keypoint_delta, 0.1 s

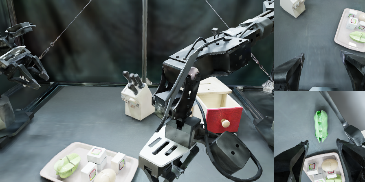R 60 324 316, 0 100 -1, -65 -1 -76, 49. L -285 235 619, 76 65 1, 2 -1 -100, 69. Camera 416, 0 40 92, 100 0 0

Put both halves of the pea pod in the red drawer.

R500502500503499503498500496 L500500500
